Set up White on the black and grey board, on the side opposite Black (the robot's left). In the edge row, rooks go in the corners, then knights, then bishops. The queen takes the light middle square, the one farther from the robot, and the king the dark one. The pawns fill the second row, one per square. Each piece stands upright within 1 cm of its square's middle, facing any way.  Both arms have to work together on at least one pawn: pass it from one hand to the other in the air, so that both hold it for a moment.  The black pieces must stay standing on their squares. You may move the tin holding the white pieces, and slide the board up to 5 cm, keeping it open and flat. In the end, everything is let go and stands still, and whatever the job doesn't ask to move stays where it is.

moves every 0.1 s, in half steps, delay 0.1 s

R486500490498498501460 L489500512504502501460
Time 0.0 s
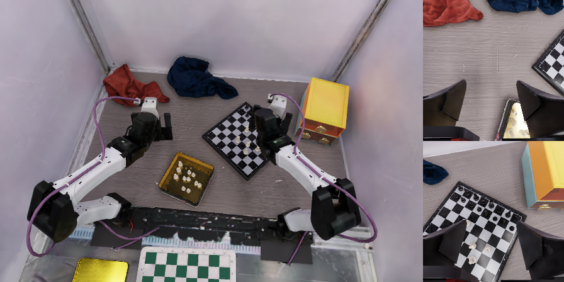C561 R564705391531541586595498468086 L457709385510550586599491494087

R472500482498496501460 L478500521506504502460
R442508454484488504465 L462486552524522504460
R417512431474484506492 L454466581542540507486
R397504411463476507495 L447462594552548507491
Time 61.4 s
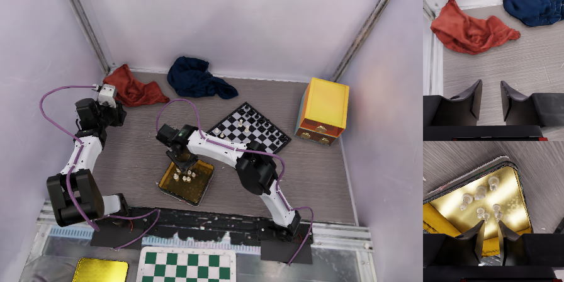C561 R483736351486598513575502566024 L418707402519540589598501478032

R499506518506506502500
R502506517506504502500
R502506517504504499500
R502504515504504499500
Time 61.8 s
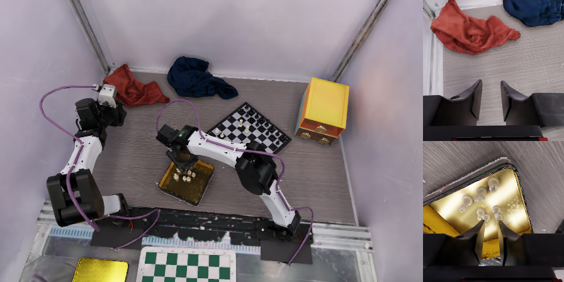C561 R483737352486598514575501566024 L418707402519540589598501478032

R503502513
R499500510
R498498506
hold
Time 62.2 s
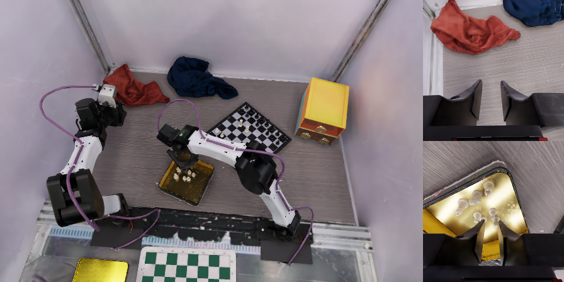C561 R483738353487598516576500565024 L418707402519540589598501478032

hold
hold
hold
R498496499
R498496499
R498496499
R498496499
R498496499
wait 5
R500508500
R502516501
R501522502
R499528502
R504534499
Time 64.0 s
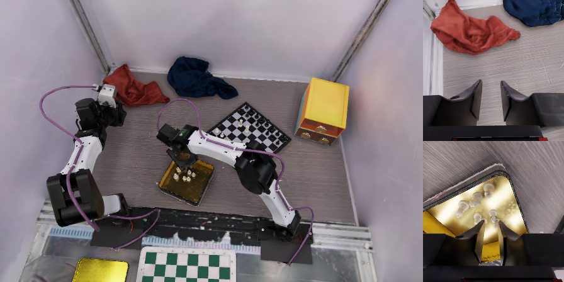C561 R482738354486598517576500564024 L418707402519540589598501478032

R509540496
R512538495
R512532495
R509524496
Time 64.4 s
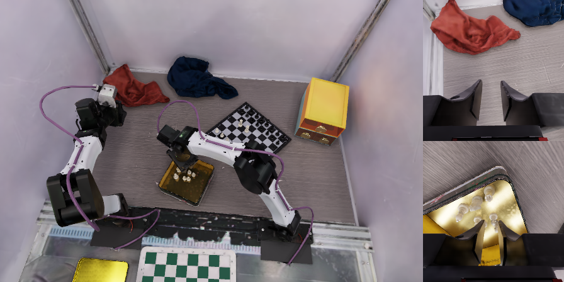C561 R482740354485597517576500564024 L418707402519540589598501478032

R509522496
R512522495
R512522495
R512520495
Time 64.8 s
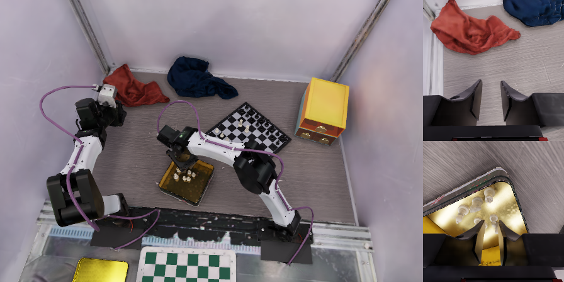C561 R482740354485597517576500564024 L418707402519540589598501478032

R507514498
R502506501
hold
hold
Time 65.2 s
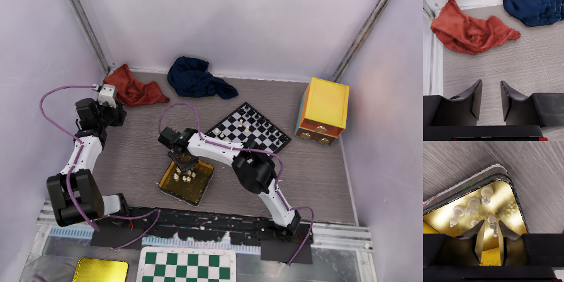C561 R483743354487598516577500564024 L418707402519540589598501478032

hold
hold
R501498498500500500476
R501498498500500500476
R501498498500500500485
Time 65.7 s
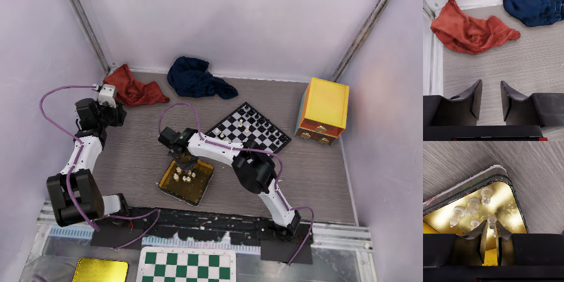C561 R483743354487598516577500564011 L418707402519540589598501478032

R501498498500500500494
R501498498500500500494
R501500498500500500494
R501480498
R501464498
R513422497499504498494
R525382498497506495494
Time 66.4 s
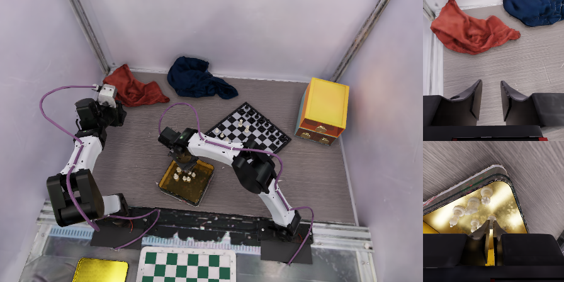C561 R484742353488598515577499564007 L418707402519540589598501478032

R554362524500514500494
R585362547503520505494
R627394562503528505494
R642420572505530505494
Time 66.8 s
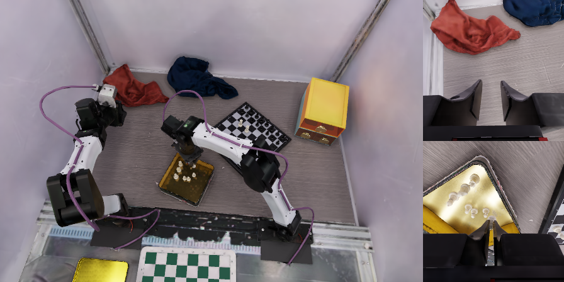C561 R490729358490598515581499559007 L418707402519540589598501478032

R650452566503526503494
R647472561501522502494
R638488565503520503494
R630494573509518506494
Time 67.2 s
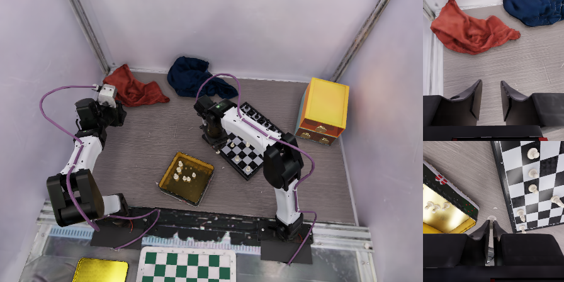C561 R516724370494598516591499542007 L418707402519540589598501478032

R599520565513510507494
R571542554513504507494
R531546531511498507494
R501536521511494507494
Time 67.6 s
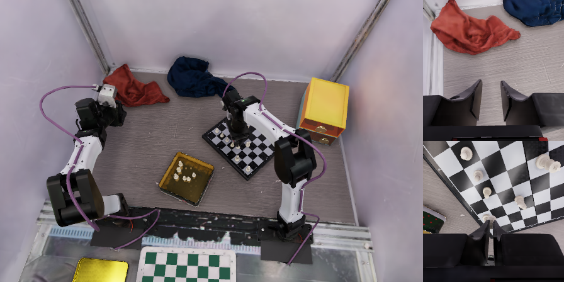C561 R535732378497599516595498531007 L418707402519540589598501478032

R487524517511494507494
R488520515509494506494
R489514512507494506494
R490512508505496503494
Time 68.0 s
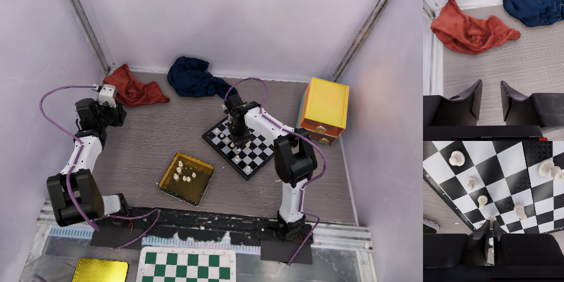C561 R536737379495598518595499532007 L418707402519540589598501478032

R490508506503496503494
R493508504
R493506504
R493508502
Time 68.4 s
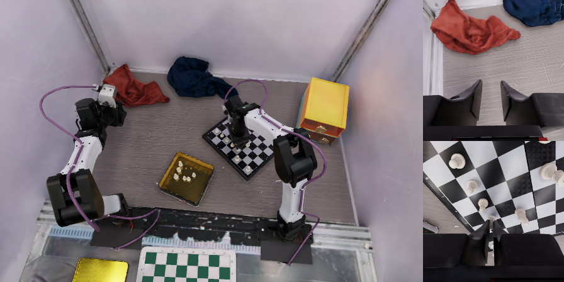C561 R535739379494598519595500532007 L418707402519540589598501478032

R493506502
R493504502
R493502502
R494502500
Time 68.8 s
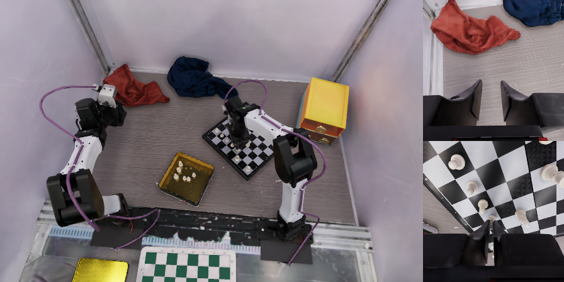C561 R535739379494598519595500532007 L418707402519540589598501478032

R496502501
R496502501
hold
hold
hold
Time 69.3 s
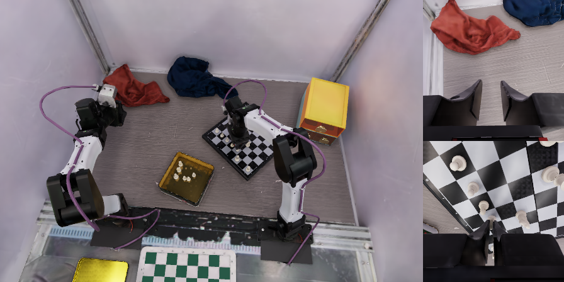C561 R535740379493598519594500533007 L418707402519540589598501478032

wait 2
R498498499500500500522
R498498499500500500522
R500498500500500500519
hold
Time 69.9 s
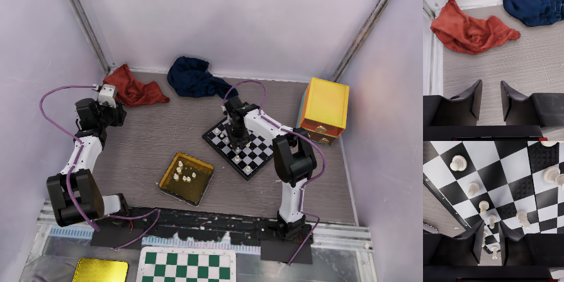C561 R535740379493598519594500533027 L418707402519540589598501478032

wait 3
R500480500
R500464500
R485430488500490500500
R468398479502482501500
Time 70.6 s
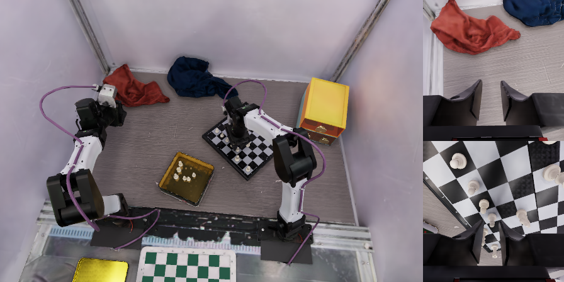C561 R535739379494598518594500533028 L418707402519540589598501478032

R420402457509464504512
R384416437514450508512
R363438417516436510509
R355454415517430513500
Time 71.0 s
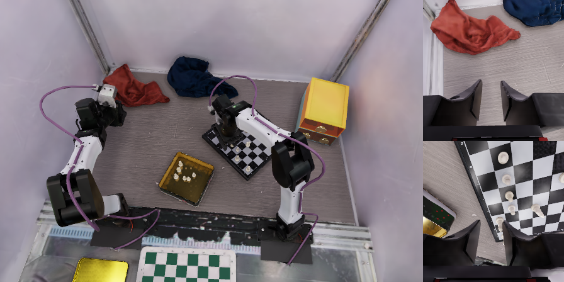C561 R521729373489598519586500551039 L418707402519540589598501478032

R358464420515428514500
R358468428516430519500
R352472435517436521500
R344478439517442523500
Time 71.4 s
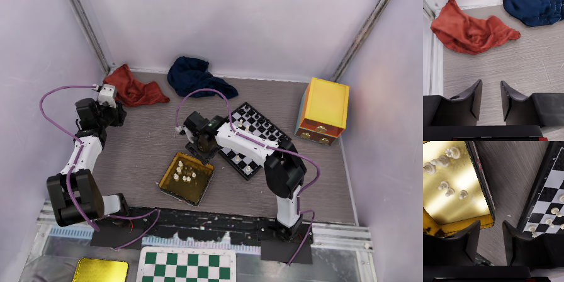C561 R500727357478596516561500579040 L418707402519540589598501478032

R361508454513458520500
R385538464509472515500
R431554486506486510500
R458554503504494507500
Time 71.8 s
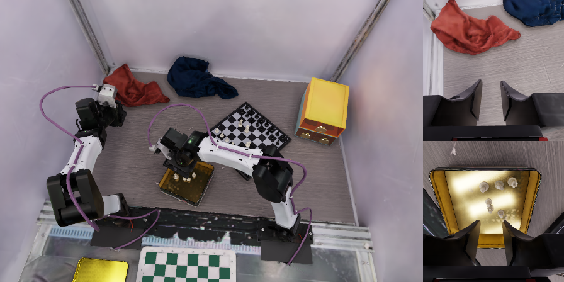C561 R480730346468594513540500592040 L418707402519540589598501478032

R480544513504500507500
R491540510503500505500
R496536509
R496532509
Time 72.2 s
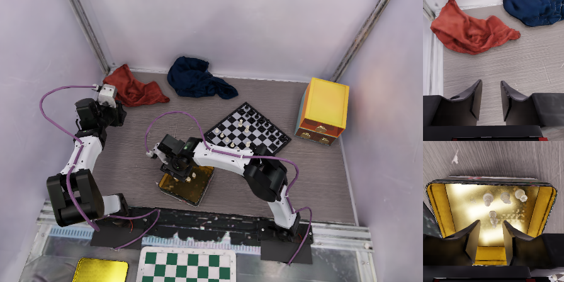C561 R477737346467593514539500592040 L418707402519540589598501478032

R497528510
R500528508
R500522506
R498514508
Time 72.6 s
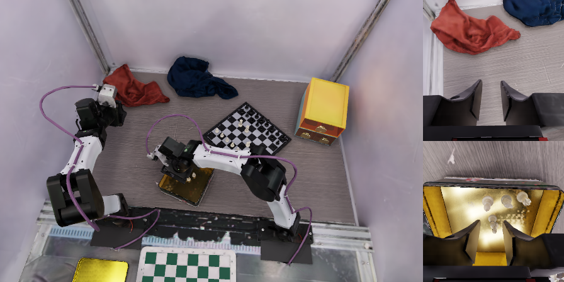C561 R477741346467593514539500592040 L418707402519540589598501478032

R498508508
R500506508
R500506508
R502506507
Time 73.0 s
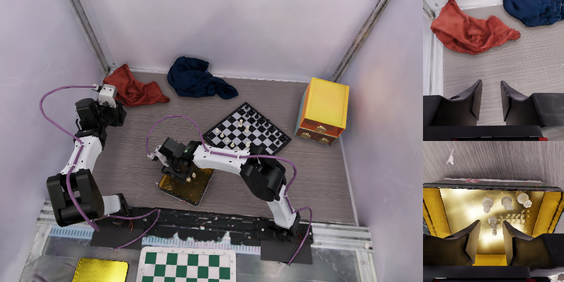C561 R477741346466593514539500592040 L418707402519540589598501478032

R501506504
R501506502
hold
hold
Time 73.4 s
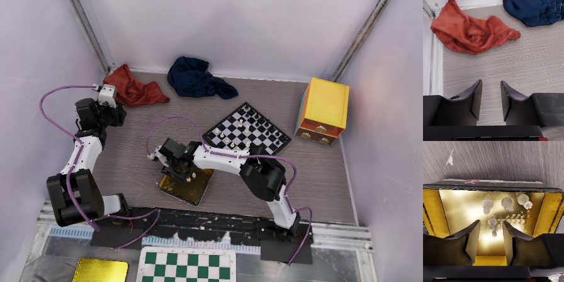C561 R477742346466593514539500592040 L418707402519540589598501478032

hold
hold
R502500501499502498460
R502500501499502498460
